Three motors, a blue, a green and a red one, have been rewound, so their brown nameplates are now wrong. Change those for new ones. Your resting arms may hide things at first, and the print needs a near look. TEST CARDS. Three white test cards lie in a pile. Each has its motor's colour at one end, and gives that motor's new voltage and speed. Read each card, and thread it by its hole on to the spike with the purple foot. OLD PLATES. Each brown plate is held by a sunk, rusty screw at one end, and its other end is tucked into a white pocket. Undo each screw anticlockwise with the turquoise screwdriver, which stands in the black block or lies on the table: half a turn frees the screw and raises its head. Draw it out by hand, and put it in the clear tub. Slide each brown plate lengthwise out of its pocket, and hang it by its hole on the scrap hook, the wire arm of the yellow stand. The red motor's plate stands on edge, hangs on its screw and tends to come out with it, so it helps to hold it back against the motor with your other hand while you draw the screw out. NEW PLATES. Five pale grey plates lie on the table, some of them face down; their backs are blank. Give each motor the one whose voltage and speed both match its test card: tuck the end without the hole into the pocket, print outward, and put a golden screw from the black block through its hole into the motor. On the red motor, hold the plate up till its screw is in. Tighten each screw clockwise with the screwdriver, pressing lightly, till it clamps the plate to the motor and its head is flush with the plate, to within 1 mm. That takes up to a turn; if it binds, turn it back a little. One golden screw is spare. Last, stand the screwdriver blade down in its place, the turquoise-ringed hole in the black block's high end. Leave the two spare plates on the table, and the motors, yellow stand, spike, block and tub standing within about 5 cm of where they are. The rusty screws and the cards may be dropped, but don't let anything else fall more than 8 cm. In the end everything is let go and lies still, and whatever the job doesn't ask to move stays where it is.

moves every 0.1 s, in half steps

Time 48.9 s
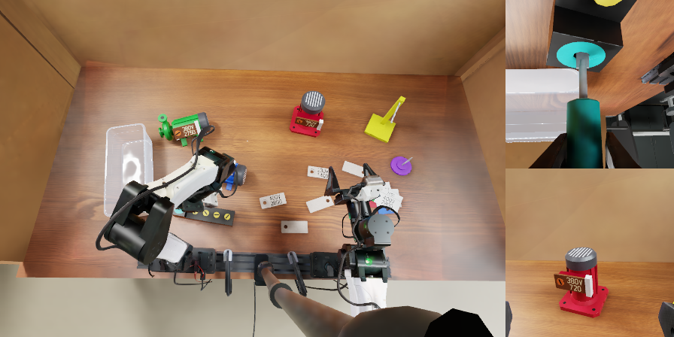C569 R563679323487498599599507513095 L437709303432572488518501402022

L500504496
hold
hold
L502506498
L502512500
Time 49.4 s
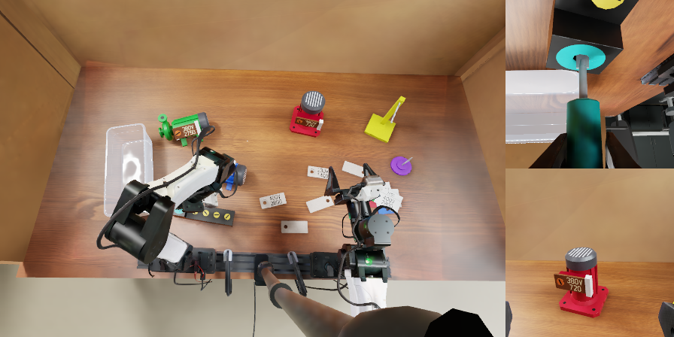C569 R563679323487498599599507513095 L437709303432572487519501402022

L502520500
L502522500
L502522500
L502520500
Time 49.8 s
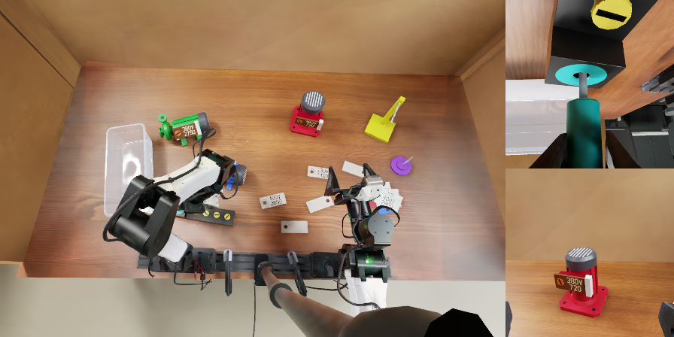C569 R563679323487498599599507513095 L437713302432572487519500402022

L502518500
L502516502
L502516502
L502516502
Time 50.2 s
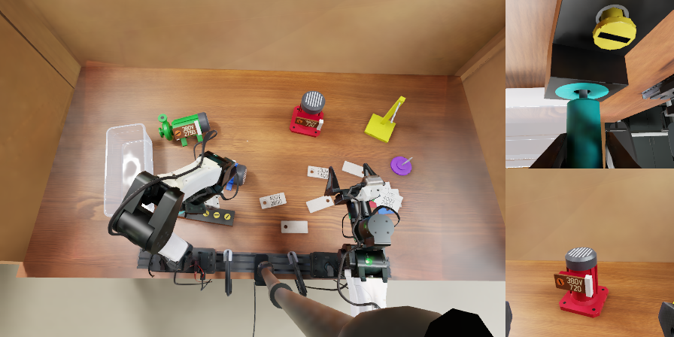C569 R563679323487498599599507513095 L437716302432572487519500402022

L502510502
L500504502
hold
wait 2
L502500502500502500531
